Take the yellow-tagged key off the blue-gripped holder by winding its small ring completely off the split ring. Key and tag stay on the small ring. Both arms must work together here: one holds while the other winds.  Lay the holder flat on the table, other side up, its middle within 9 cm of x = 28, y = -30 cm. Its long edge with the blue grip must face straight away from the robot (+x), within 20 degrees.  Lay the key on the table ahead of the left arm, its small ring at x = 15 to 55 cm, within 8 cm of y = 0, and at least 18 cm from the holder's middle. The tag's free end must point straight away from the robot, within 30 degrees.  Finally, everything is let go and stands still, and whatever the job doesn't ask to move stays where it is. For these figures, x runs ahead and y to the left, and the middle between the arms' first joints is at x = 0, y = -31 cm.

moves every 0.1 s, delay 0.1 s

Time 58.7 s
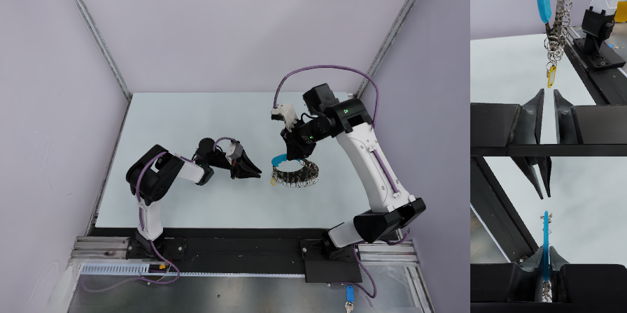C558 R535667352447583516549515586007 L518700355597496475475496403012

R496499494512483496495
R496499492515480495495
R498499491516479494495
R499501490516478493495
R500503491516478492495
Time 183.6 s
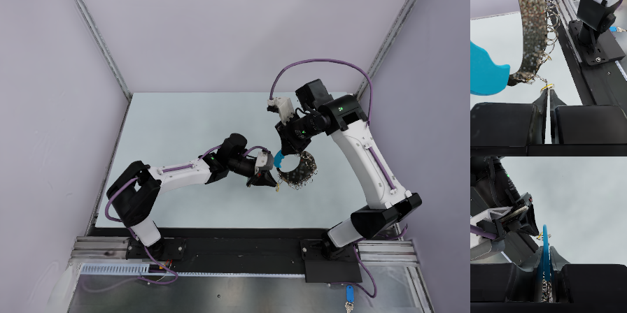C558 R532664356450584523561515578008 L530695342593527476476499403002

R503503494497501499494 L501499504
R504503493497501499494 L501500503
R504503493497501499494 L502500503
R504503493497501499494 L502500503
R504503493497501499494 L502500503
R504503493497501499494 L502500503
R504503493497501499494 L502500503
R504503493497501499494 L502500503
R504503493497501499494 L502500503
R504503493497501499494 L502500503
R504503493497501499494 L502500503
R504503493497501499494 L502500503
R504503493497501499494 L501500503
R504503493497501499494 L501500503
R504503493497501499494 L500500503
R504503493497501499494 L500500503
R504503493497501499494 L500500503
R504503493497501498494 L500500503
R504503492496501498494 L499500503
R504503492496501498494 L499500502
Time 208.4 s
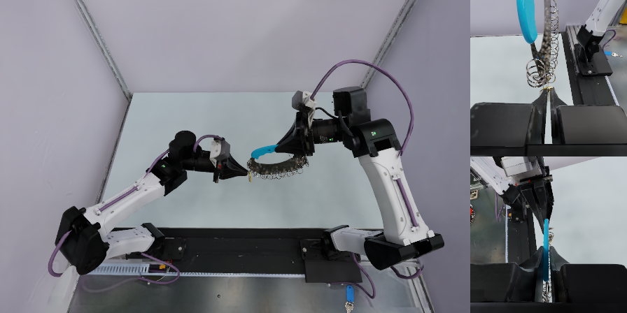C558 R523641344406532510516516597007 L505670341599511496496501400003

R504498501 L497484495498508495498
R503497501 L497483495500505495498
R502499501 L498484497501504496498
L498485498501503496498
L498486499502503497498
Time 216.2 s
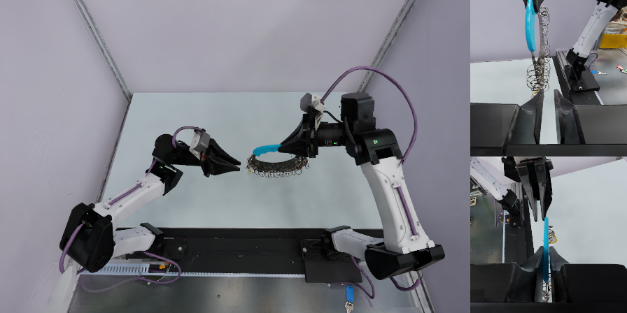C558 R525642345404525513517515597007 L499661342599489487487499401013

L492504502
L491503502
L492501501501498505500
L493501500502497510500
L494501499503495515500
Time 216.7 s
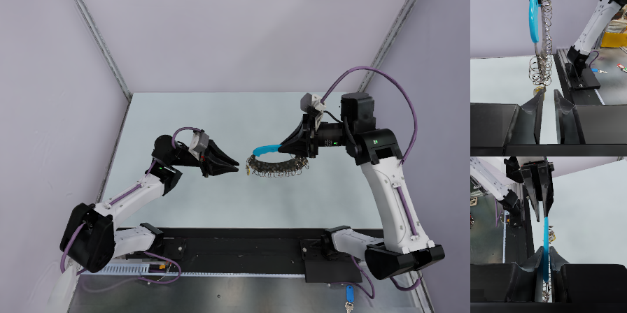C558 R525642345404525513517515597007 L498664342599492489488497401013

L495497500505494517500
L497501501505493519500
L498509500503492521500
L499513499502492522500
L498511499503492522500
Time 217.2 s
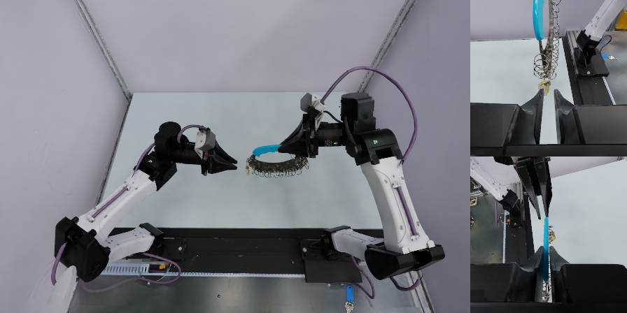C558 R525642345404525513517515597007 L497663344600508496496501400013

L498508500504492522500
L498507501504492522500
L497505501503494517500
L496503501502496511500
L495500501501498505500
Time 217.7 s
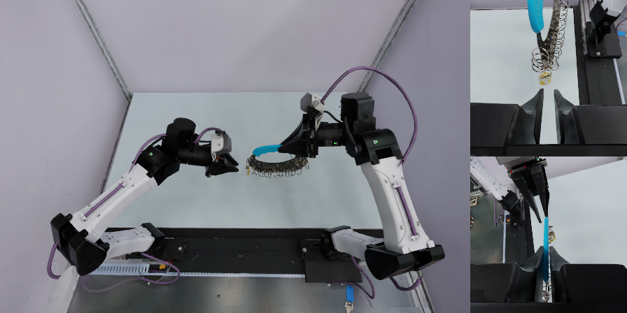C558 R525642345404525513517515597007 L498666343595532505504504400013

L497495499
L499491499
L500489498
L501489499503501498500
L501490499502501498500
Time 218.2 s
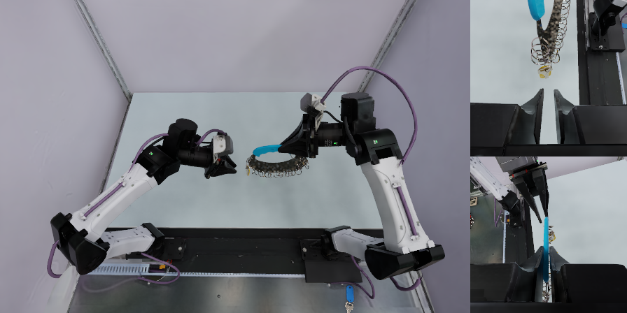C558 R525642345404525513517515597007 L497668343592538507506504400013

L501494499
L500496499
L500498499
L500499498
L500499498
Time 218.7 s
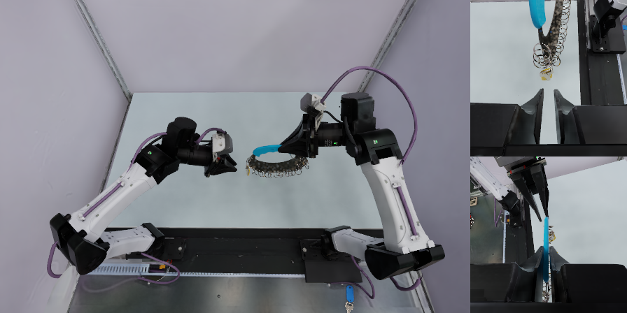C558 R525642345404525513517515597007 L497666344593537507506506400013

L500499498
hold
hold
L500499498
hold
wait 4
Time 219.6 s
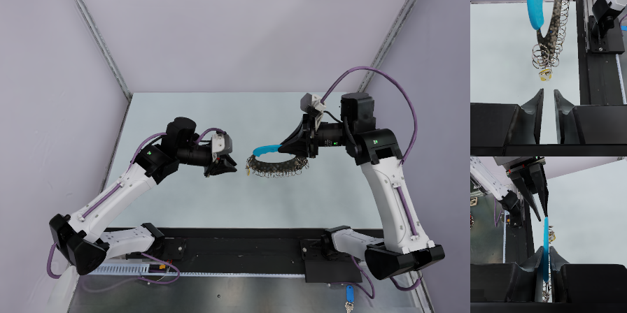C558 R525642345404525513517515597007 L497666343593536507505506400013

hold
L503503500502497500500
L506505500505494499500
L508506502507490499500
L509510504507487499500
L509510510507485499500
L508510514507484499500
L506508515505485498500
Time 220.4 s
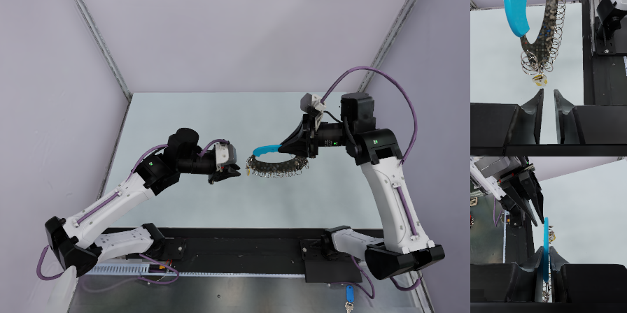C558 R525642345404525513517515597007 L500667340593534514510514402013

L506507514506485498500
L506506513506485497500
L505506511505487498500
L503504512503489498500
L500503513502491498500
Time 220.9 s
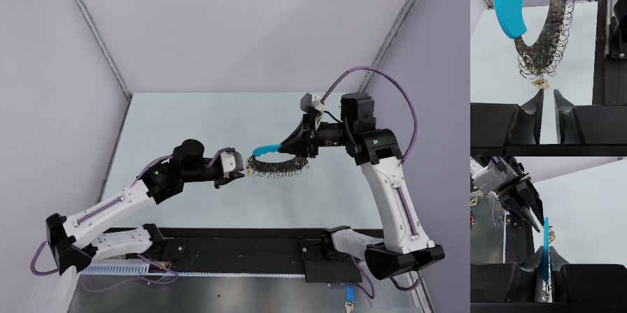C558 R525642345404525513517515597007 L503669341591532525519521404013

L500503511501493498500
L499505508500494499500
L499505507500495499500
L499504505500496499500
L500502503
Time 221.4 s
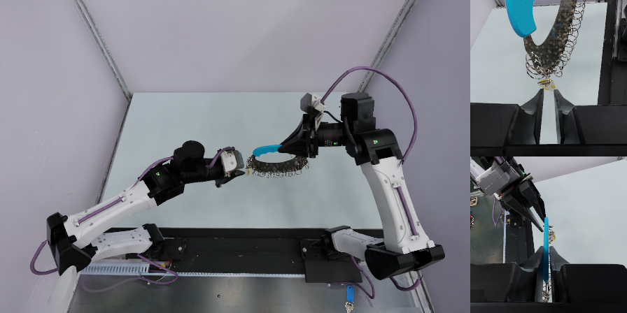C558 R525642345404525513517515597007 L502670343590531531524522406013

hold
L501498500
hold
hold
hold
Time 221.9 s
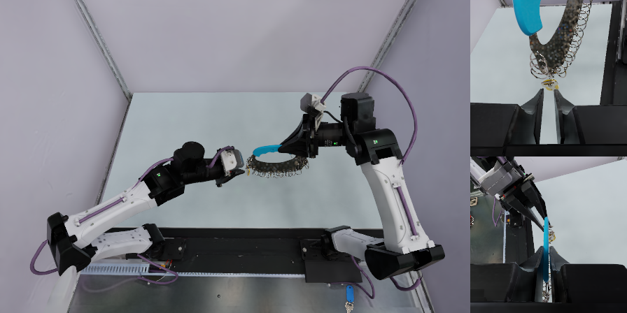C558 R525642345404525513517515597007 L502670344590530533527523406013

hold
L502501499501501501500
L503501499502501502500
L504501499503502502500
L505501501504501502500
L505501502505501503500
L506501503506501503500
L505501504505501503500
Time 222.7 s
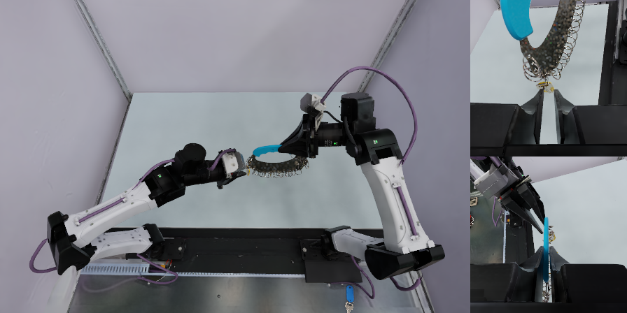C558 R525642345404525513517515597007 L504670342590530531525524406013

L504501505504501502500
L503500505504501502500
L502499504504501501500
L502499505503500501500
L502499504
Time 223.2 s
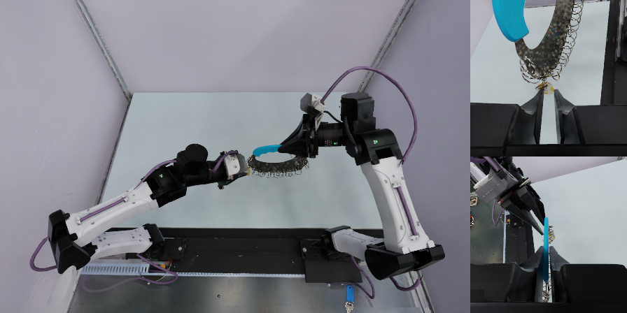C558 R525642345404525513517515597007 L504670342590531531524526406013

L502500504
L501499503
L500497502
L500495501
L501495500
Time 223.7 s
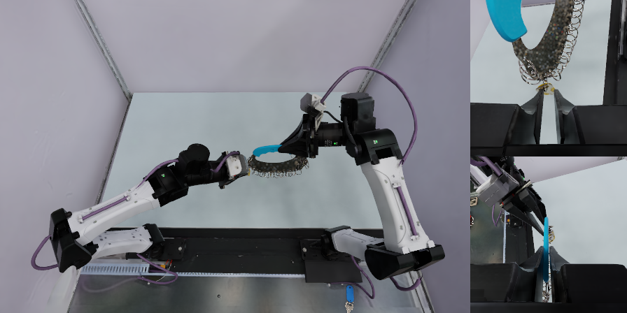C558 R525642345404525513517515597007 L505671343590532531523528407013

L501495500
L500495500
L500496501
hold
hold
hold
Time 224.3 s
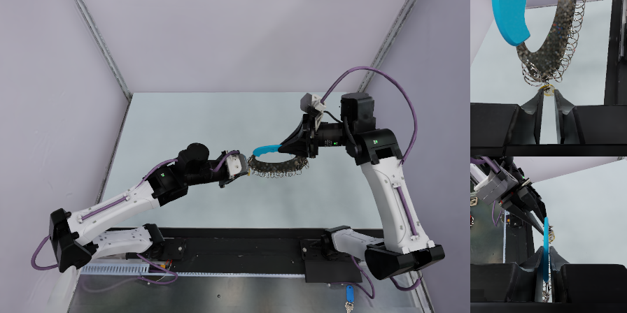C558 R525642345404525513517515597007 L505670343590531532523528407013

hold
L500500499500500500487
L500500499500500500487
L500500500500500500492
hold
hold
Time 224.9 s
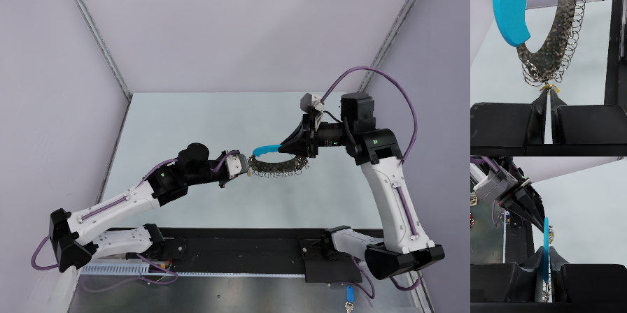C558 R525642345404525513517515597007 L505670343590531532523528407003

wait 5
L499500499499502498497
L498499498498503496497
L498498497497505495497
L497497496497507493497
L497496495496507492497
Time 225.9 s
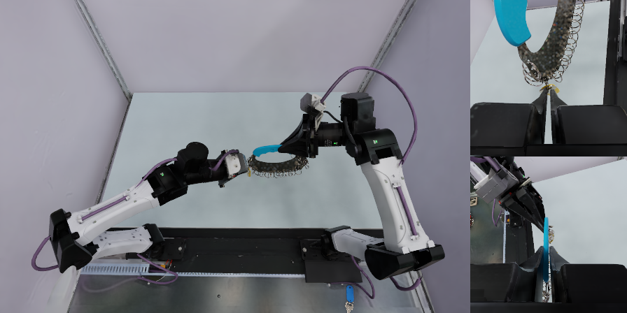C558 R525642345404525513517515597007 L505670343591530530522527406003

L497496494496508490498
L496495494496507490498
L496495494496507490498
L495494495496507490498
R501501502 L495494496496507490498
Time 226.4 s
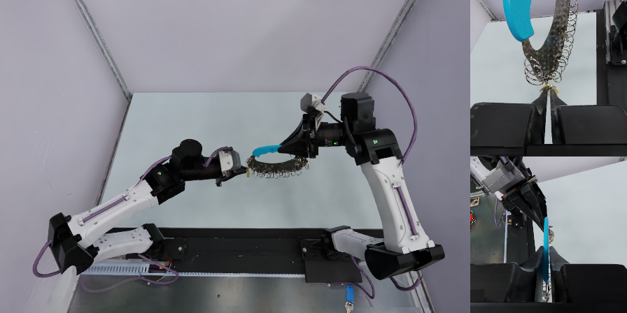C558 R525642344404524512516515598007 L504669342595524522516521404003

R501501503 L495493496496508490498
R501502502 L495492496495509491498
R501502502 L495491496495510492498
R501502501 L495490496495510492498
R501503501 L496490497495511492498
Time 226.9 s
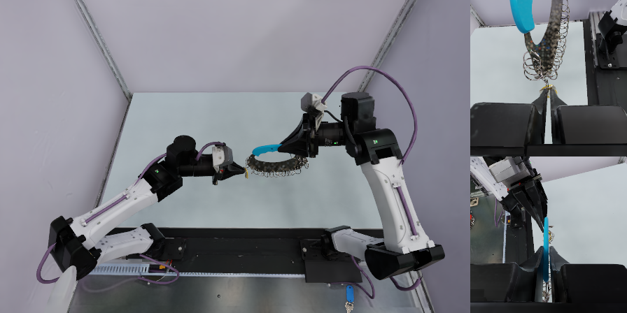C558 R525641345404524512515514598007 L503669342597520513511514402003

R501503500 L497490497495511492498
R501503500 L497490497495512492498
R501503500 L497490496495512492498
R501503500 L496489496495512492498
R500502500 L496488496495512492498
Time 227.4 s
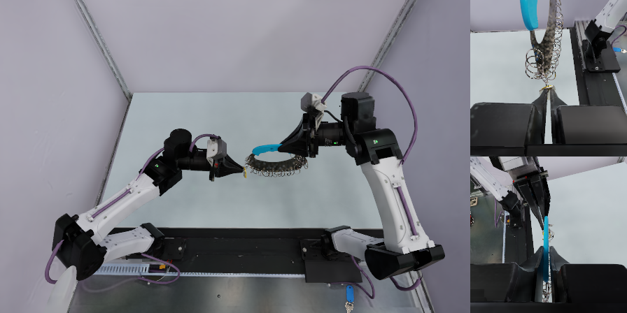C558 R525642345404524512516514598007 L501668343599514501501504400003

L495488496495512492498
L495487497495513492498
L496488496497510493498
L497488495499508495498
L497488494501505496498
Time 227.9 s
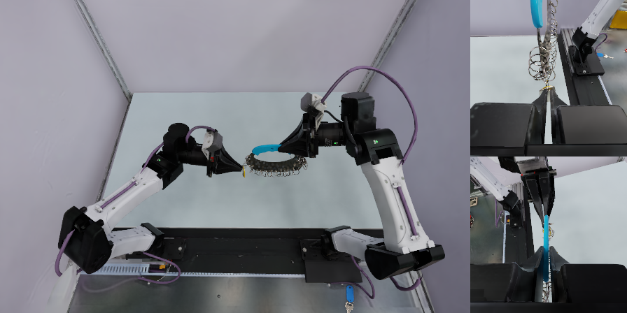C558 R525642345404524513516514598007 L501668343599509491491495400003

L498489495503504496498
L498489495503504496498
L498489496503504496498
L498489496503504496498
L499491496503503497498
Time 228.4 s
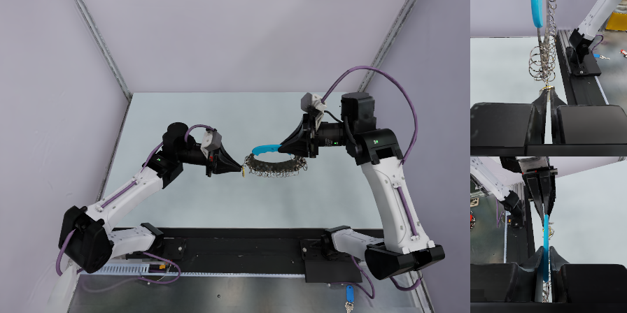C558 R525642344404524512516515597006 L500667343599508489489494401003

R500502502 L500492497503502497498
R501502502 L501494497503501498498
R501502502 L501494498503501498498
R500503502 L501495498503501498498
R500503501 L500495499503501498498
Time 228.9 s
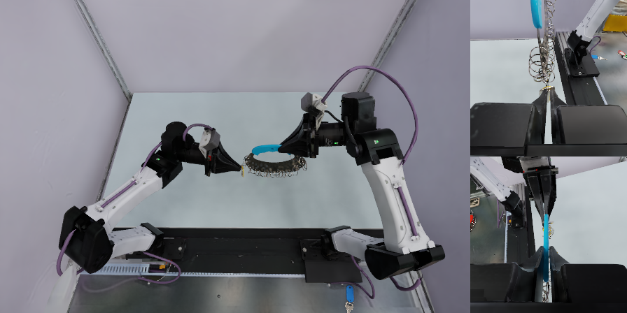C558 R525641344404524512516515598007 L500666343599506488488494401003

R500503501 L500496499503500499498
R501503502 L500497500
R501504502 L500498500
R500504501 L500498501
R500503501 L500499502
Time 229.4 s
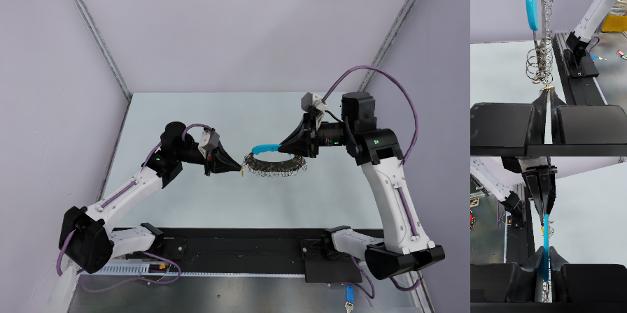C558 R525641344404524512516515598007 L500665342599505486487496401003

R500503501
R501503502 L500500502
R501503501 L500501502
R500503500 L500501502
R500502500 L500502502
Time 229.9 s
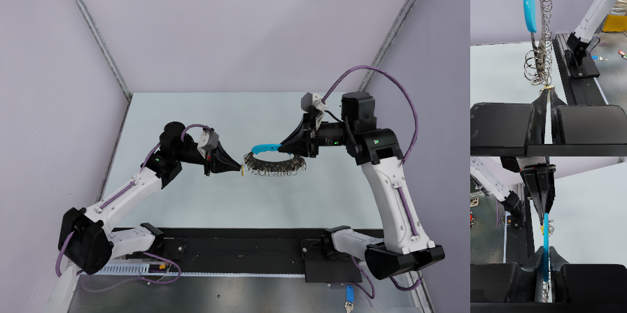C558 R525641344404524512516514598007 L500664342599505487487497401003

R500503500 L500502502
L500502501
L500502501
hold
R500499498
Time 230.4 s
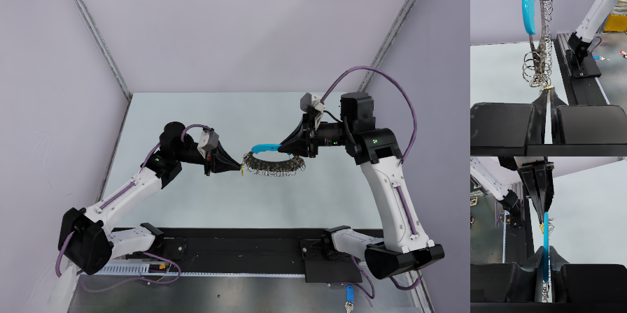C558 R525642345404525513517515598007 L500665342599505488488498401003

R500498498
R500498498
R500498498
R500498498
R499498498
R499498499
R500497499
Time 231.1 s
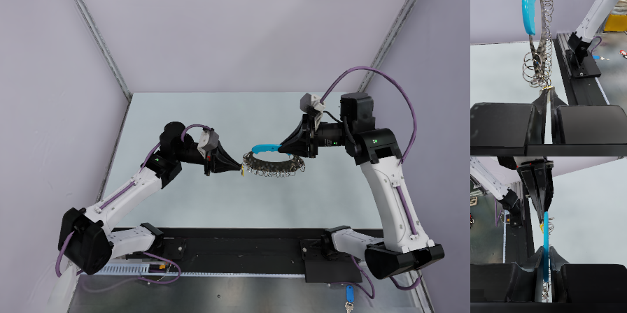C558 R525643345404525513517515597007 L500665342599505488488497401003

R500498499 L500500500499500498498
R500498499 L499499499499500497498
R499498499 L498499499499500495498
R499498499 L498499498499501493498
R500498499 L497498497500501492498
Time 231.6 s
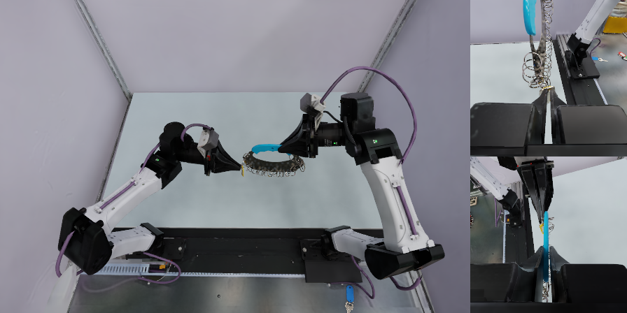C558 R525643345404525513517515597007 L500664342599504488488496401003

R500498499 L496497497500501492498
R500498499 L495496498500501492498
L495496499500500492498
L495495500500500491498
L496496501500500491498
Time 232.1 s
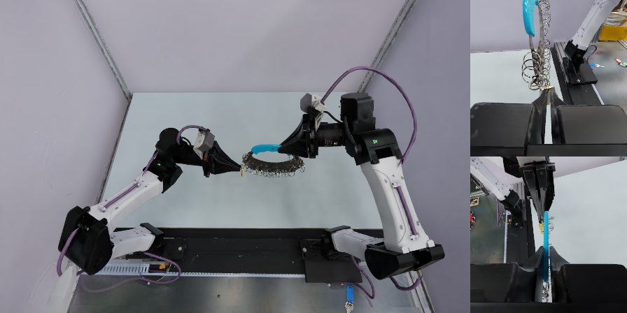C558 R525642344404524512516515598007 L499663341599496486486496401003

R500500502 L496496502500499491498
R500500502 L496497503499499491498
R500500503 L496497503499498493498
R501500503 L497498503499498495498
R501501503 L498500503499497497498
